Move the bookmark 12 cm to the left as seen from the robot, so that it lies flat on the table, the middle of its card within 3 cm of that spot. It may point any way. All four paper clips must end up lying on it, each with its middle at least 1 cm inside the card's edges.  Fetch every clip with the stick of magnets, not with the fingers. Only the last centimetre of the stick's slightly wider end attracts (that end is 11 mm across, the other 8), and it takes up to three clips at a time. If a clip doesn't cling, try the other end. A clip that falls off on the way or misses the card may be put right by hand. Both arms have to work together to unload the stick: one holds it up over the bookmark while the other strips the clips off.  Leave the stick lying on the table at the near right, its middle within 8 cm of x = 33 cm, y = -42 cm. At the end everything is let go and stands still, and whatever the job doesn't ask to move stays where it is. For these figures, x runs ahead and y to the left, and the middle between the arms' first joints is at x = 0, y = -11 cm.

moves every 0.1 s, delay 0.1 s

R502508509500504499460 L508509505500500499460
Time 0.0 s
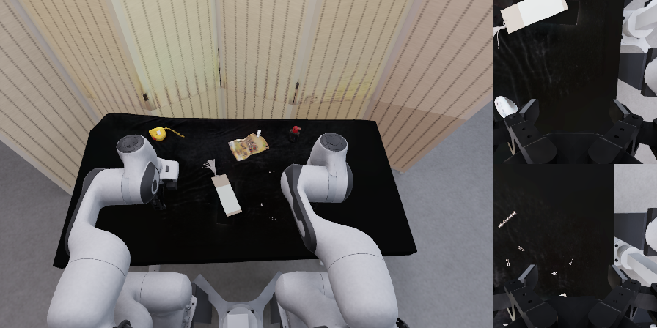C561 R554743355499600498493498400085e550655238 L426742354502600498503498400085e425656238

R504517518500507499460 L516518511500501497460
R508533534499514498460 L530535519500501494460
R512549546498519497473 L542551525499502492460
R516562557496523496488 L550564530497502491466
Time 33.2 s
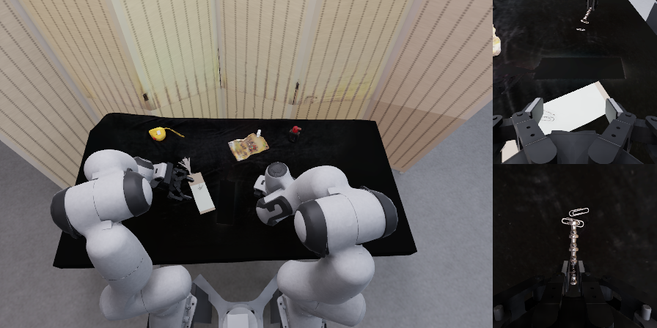C561 R531806367507600497545499589010e552653303 L439795384576564496495500400075e414661317

R490518514501500504490
R488518512500500504490
R488515511500500504490
R489512512500500504490
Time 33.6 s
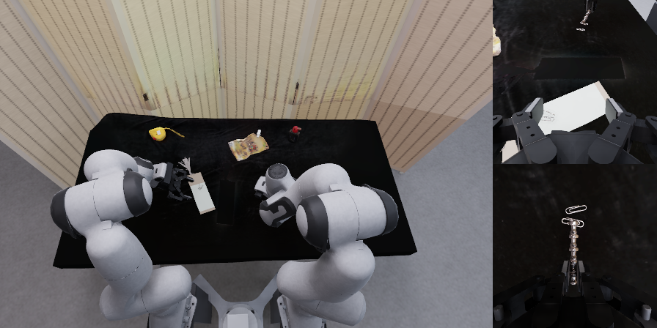C561 R532808367508600498545499589010e553654305 L439795384576564496495500400075e414661317

R489509514501500504490
R490507515501500504490
R490507514501500503490
R490507514500500503490
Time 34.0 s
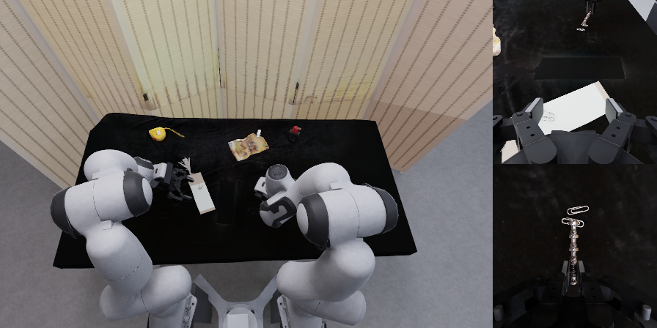C561 R531809367507600498545498589010e554655307 L439795384576564496495500400075e414661317

R491508511500500503490
R493508507
R496506503
R498503500
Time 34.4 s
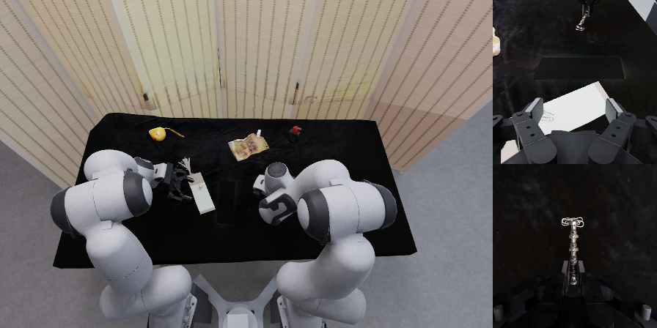C561 R529810370505600498545499589010e554656309 L439795384576564496495500400075e414661317

hold
R501497499
R501497499
R501497499
R501497499
R501497499
R501497499
R501497499
R501497499
R501497499
R501497499
R502498499
R502498499
R502498499
R502498498
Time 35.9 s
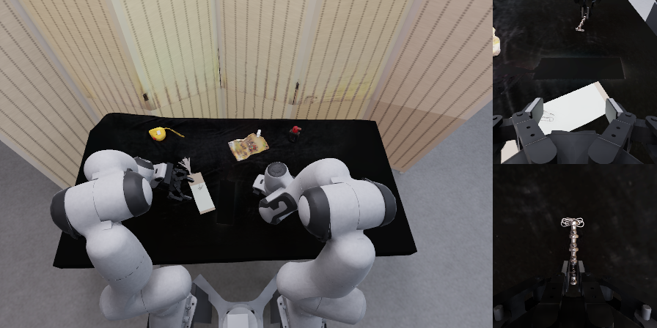C561 R528811370504600498545500589010e555657311 L439795384576564496495500400075e414661317

R502499498
R501500497
R501500497
R501500498
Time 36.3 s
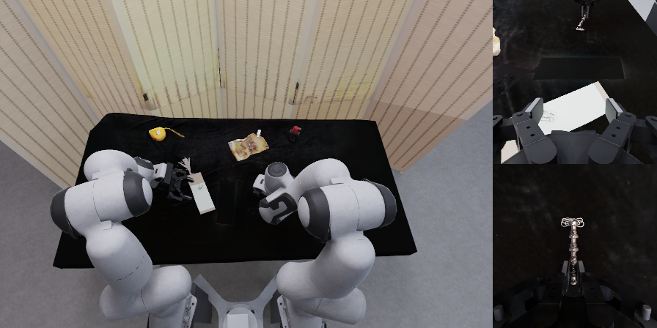C561 R529811370504600498545500589010e555657310 L439795384576564496495500400075e414661317

hold
hold
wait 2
R499486500
R499471500
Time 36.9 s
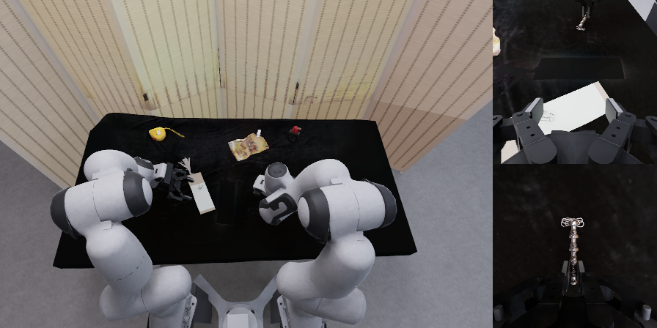C561 R528810370504600498545500589010e554656308 L439795384576564496495500400075e414661317

R476465506500495501490
R456464511501490501490
R432475516502486502490
R416486521501484504490
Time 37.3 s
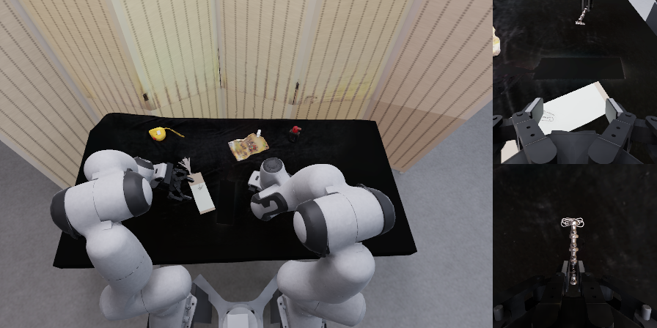C561 R519801372504600500538498593010e550653303 L439795384576564496495500400075e414661317

R406495525500483506490
R402502528499483507490
R401510530497484508490
R402515530495485508490
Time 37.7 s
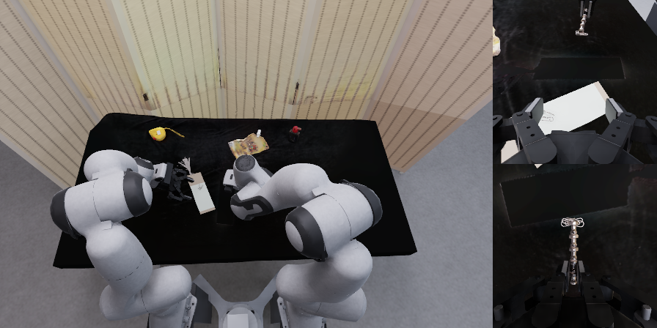C561 R496796375502600505521494598010e545654305 L439795384576564496495500400075e415661317

R414524528495488507490 L509507500
R425531526495491506490 L517515499
R445538521495495504490 L529525499
R461543516495498503490 L539534499
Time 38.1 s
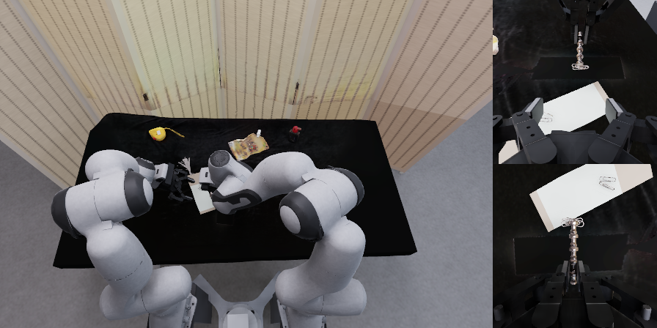C561 R471797379496600505507495600010e542661317 L441796383576565496495500400075e415661317

R477536513495500502490 L539537500
R487528510496501501490 L534537500
R492520510497501501490 L527533502
R494515509 L521529504
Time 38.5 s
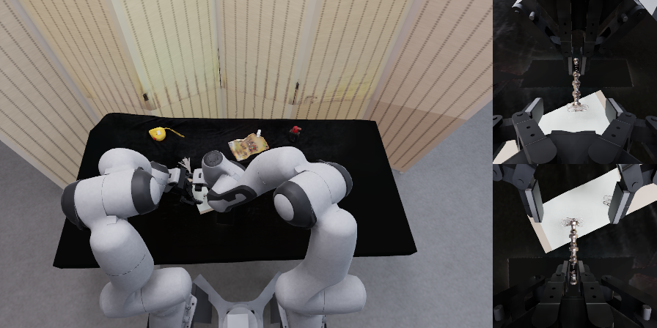C561 R465803381495600502505499600010e540667325 L452805382575566495494499400075e418663322

R494513508 L514521506
R494513507 L510514508
R494513505 L507509510
R495512503 L506507511
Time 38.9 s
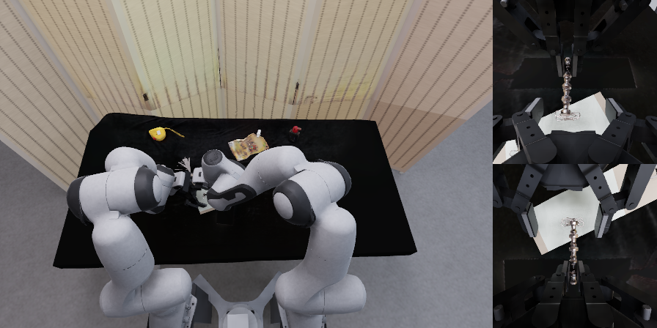C561 R464804382495600502505498600010e540669327 L454808381575566495494499400075e418665324

R497509501 L506507511
R499504500 L506507511501500497500
L505507510
R501497499 L503507507
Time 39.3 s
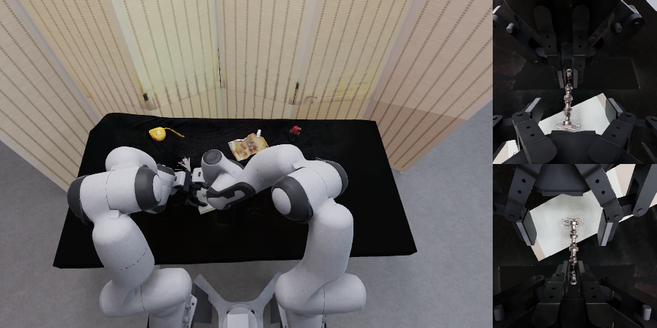C561 R463808383494600500506501600010e539672330 L455808382576565496494500400075e418666325

R501496499 L501505505
R502496499 L500502502
R502496499
R502496499 L499496499
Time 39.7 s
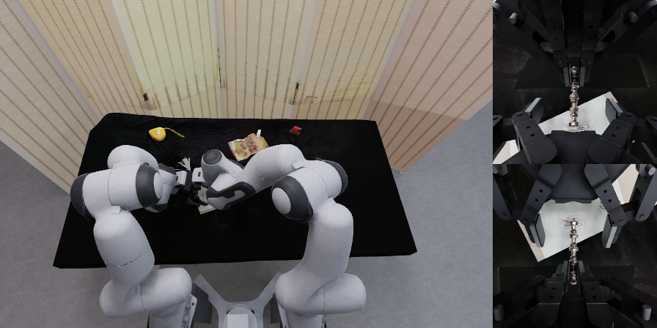C561 R463808383494600500506501600010e539672330 L456811384576564495494500400075e418668328

R502496499 L500495498
R502496499 L501495498
R502496499 L501495498
R502496498 L501495498
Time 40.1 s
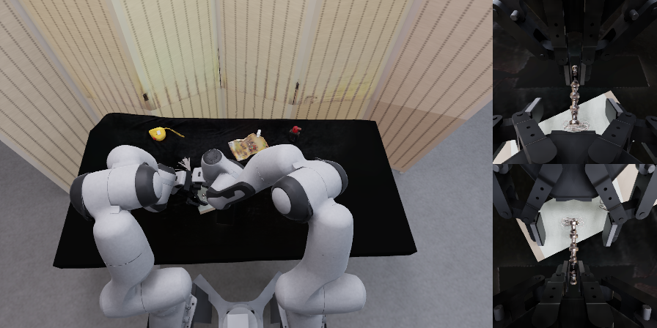C561 R463807383494600500506500600010e539672330 L456811384577564496494500400075e417668328

R502498498 L500496498
R502499497 L499496499
R502500496 L499496499
R501501496 L499496499
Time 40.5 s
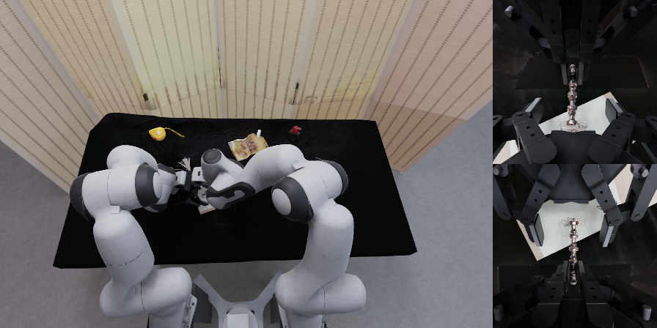C561 R463806384494600500506500600010e539671329 L456811384577564495494500400075e417668328

R501501497 L499497498
L499498498
L499500497
L499501496
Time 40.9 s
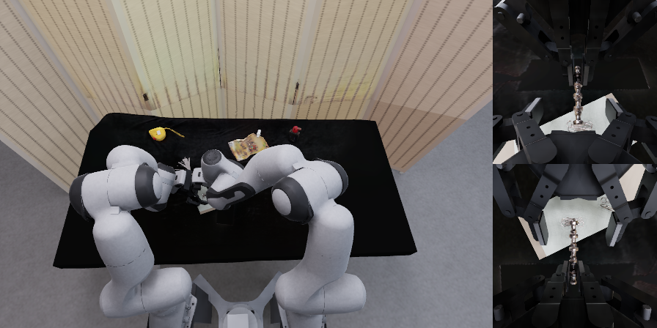C561 R463807383495600500506500600010e539671329 L456810384577564496494501400075e417668327

L499501496
L499501497
L499500498
hold
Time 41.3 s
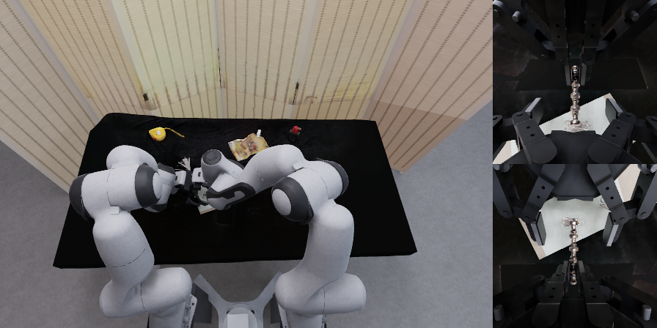C561 R463807383495600500506500600010e539671329 L456810383577564496494500400075e417668327

hold
hold
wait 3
L499501500500500501460
L500501500500500501460
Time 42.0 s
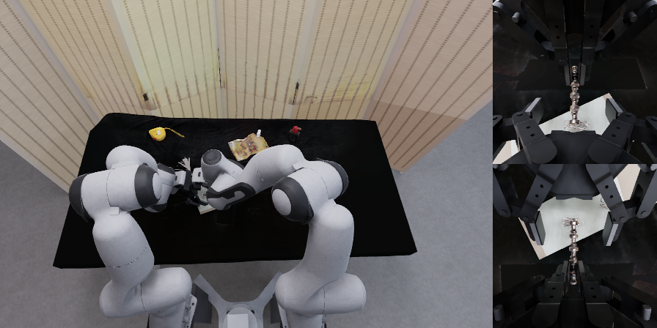C561 R463807383495600500506500600010e539671329 L456810383577564496494500400073e417668327

L500501500500500500460
L500501500500500500460
L500501500500500500470
L499501500500500500483
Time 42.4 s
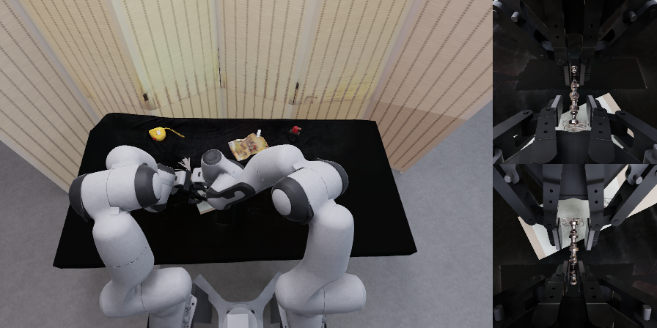C561 R463807383494600500506500600010e539671329 L456810383577564496494500400024e417668327

hold
hold
R502499499 L497500500
R505497499 L496500500
R507495499 L493500501
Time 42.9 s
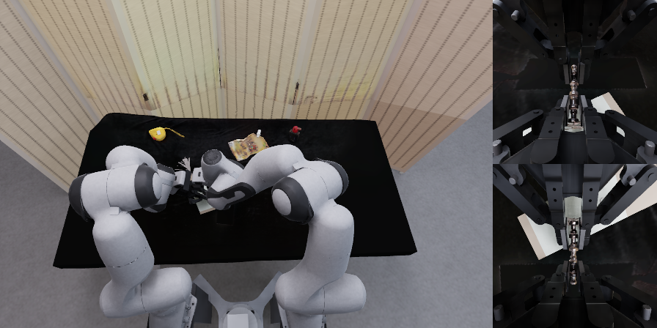C561 R463807383494600500506500600010e540671329 L455810383577564496495500400014e417668327

R509493498 L491500501
R511491498 L489500501
R512490497 L488500501
R512491497 L488499500
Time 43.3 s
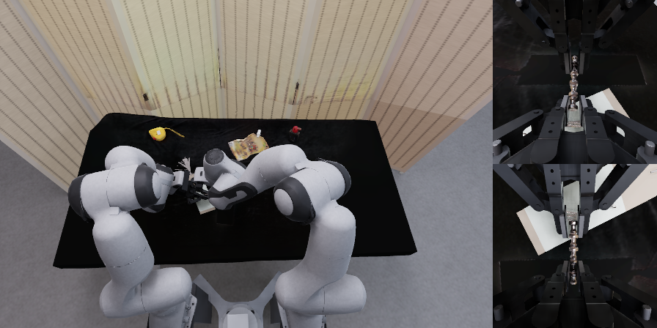C561 R466806383494600500507500600010e541670328 L453810384576564497496500400014e417668327

R511493497 L489499500
R521491497 L486489501
R530490495 L482478502500502500500
R551490491500502500490 L467467510501502506540
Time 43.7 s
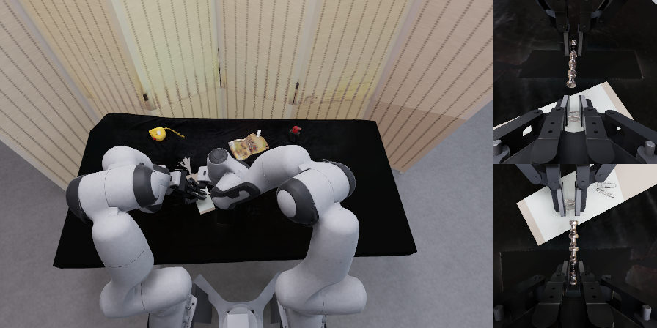C561 R470804383495600501508500600010e543667326 L449810383576565497496500400014e416667326

R569491487500505500490 L453458516501501511540
R583493482500508500490 L444455521501501516540
R589495479501510500490 L441455524502501518540
R590495477501510499490 L452465521501501516536
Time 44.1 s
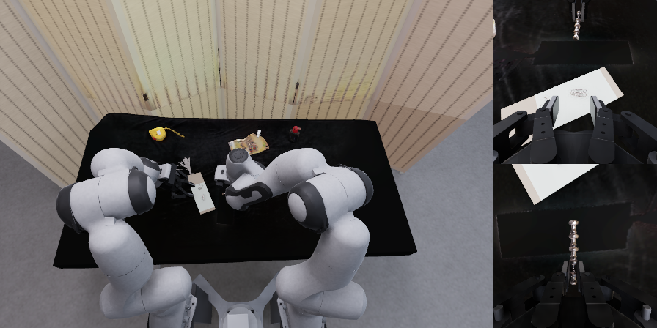C561 R493803381493600500517501599010e551661318 L433798387566575497495500400051e416661317

R589496477501511499490 L463476518501501513524
R587495478501511498490 L480490512500501508513
R585495480501510498490 L491500508499501505500
R583494482502510498490 L496505506499501503500
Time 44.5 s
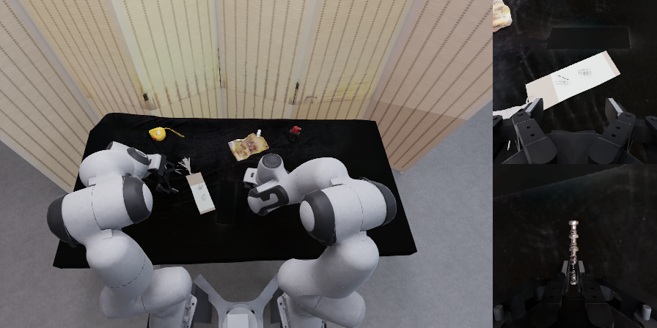C561 R518804376493600500529502596010e555656308 L424790390559580498496501400075e416657311

R581494483502510499490 L498506505499501503500
R574495485502509499490 L498506505
R567495487501508498490 L498506505
R554498490501506498490 L499505505
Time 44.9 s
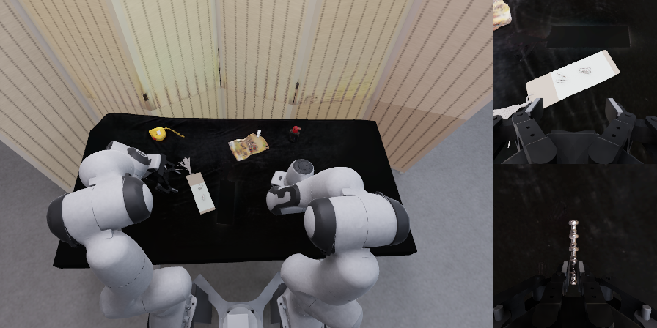C561 R547804371494600502543501590010e557653300 L424791390558581498496500400075e417657311

R544500493501504499490 L499505505
R533506496501503500490 L498504505
R525511498 L498504504
R514516501 L498504502
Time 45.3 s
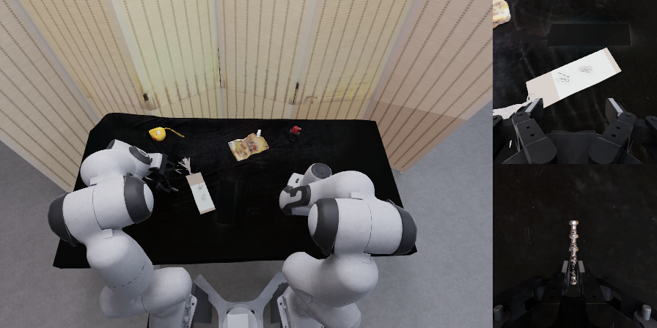C561 R560804368496600503549500587010e560652299 L424791391557582497495500400075e417657312

R504521504 L499503501
R494523506
R489523507500499503490
R489521508500499503490 L501498500
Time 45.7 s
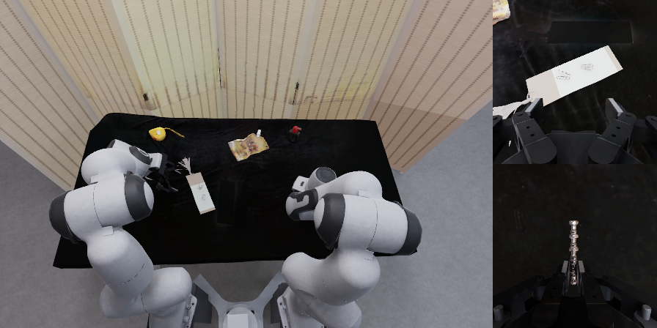C561 R563808367497600503549498587010e563654301 L423792392557582497495499400075e417658313

R491518509500499503490 L501498499
R493514510 L501498499
R495512511 L501498499
R495510511499498502530 L501498499
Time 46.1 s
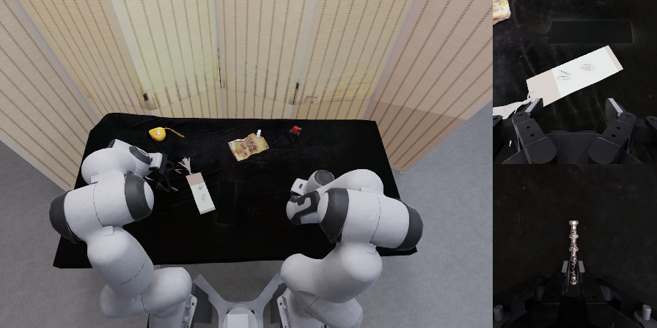C561 R562811366496600504549499587010e565655303 L423792392557582497495500400075e417658313

R495509512499498502530 L501498499
R495508512500498502530 L500498499
R495508512500498502518 L500498499
R495508512499498502506 L500498499
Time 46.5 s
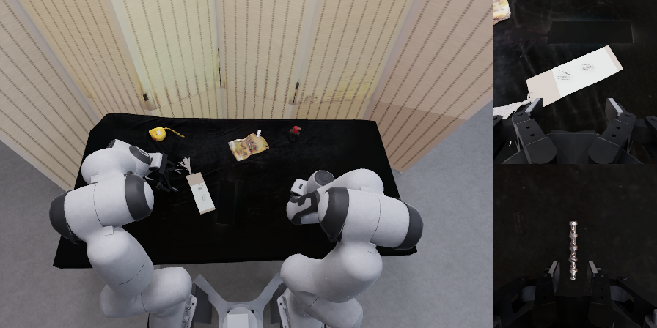C561 R562811366496600504549499587037e566655304 L423792392557582497495500400075e417658313

R496508510 L500498499
R496507507 L500498499
R498505502 L500498499
R500502499 L500498499
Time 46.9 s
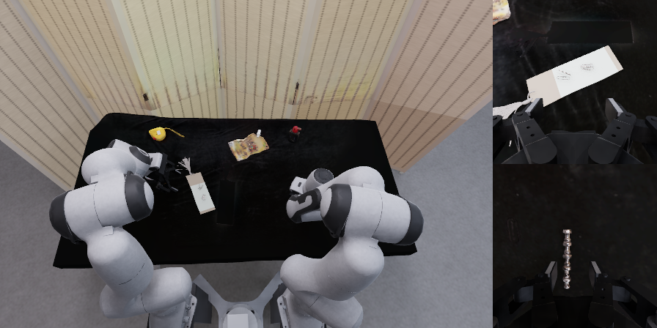C561 R561813370494600503548500588040e568657307 L423792392557582497495500400075e417658313

R501499498 L500498499
R502497498 L500498499
R502497498 L500498499
R502497498 L500498499
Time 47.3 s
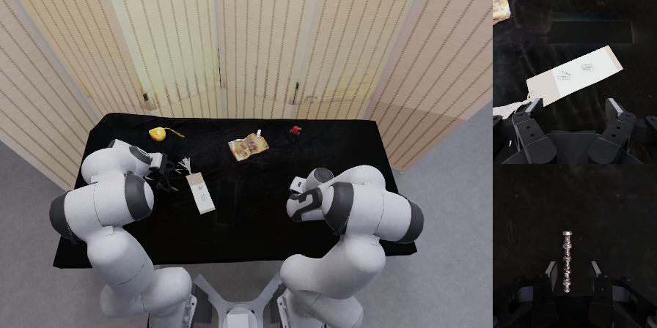C561 R561814370494600502548501588040e569658308 L423792392557582497495500400075e417658313

R502497498 L500498499
R502484498 L500499499
R502471498 L500499498
R502449499
R505432497501499497500
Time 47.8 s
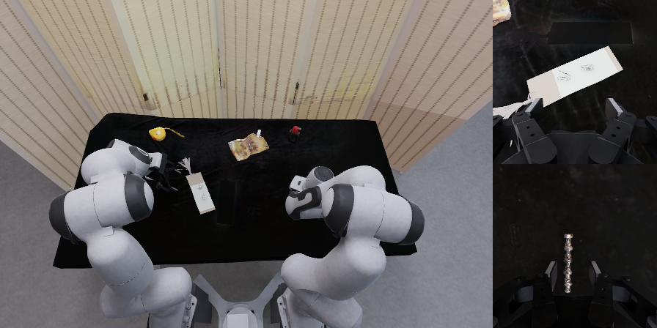C561 R559810371491600502549503587040e564655303 L423792392557582497495500400075e417658313

R509434493501499495500e407475438
R511442489501498493500e410483443
R510461489501499493500
R508479490501499495500
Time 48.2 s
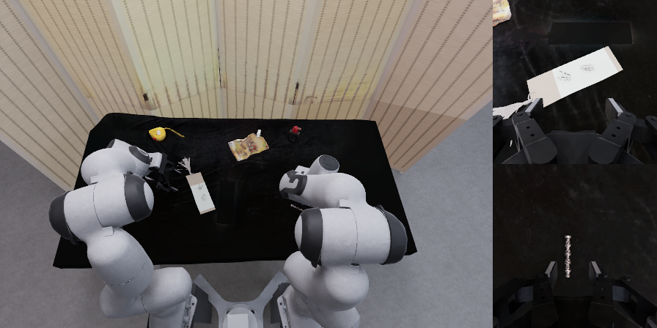C561 R560794372492600502548502588040e550650292 L423792392557582497495500400075e417658313

R504494490
R501502490
R500504490
R500503492
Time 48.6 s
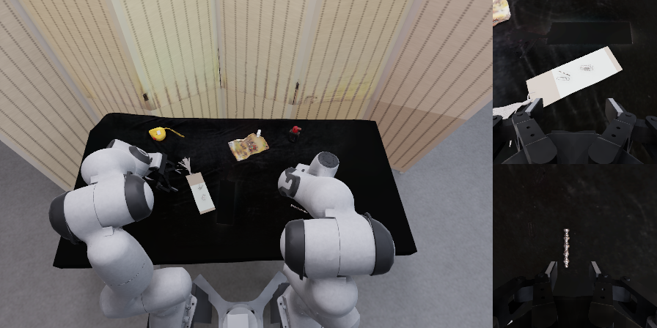C561 R561790371495600502548501588040e543649287 L423792392557582497495500400075e417658313

R501501494
R502499497
R503498499
R503497500
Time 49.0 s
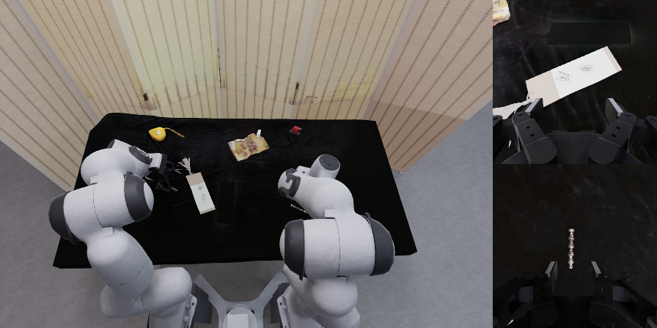C561 R560791369494600502548501588040e542649286 L423792391557582497495500400075e417658313

R503498500
R502499500
hold
hold
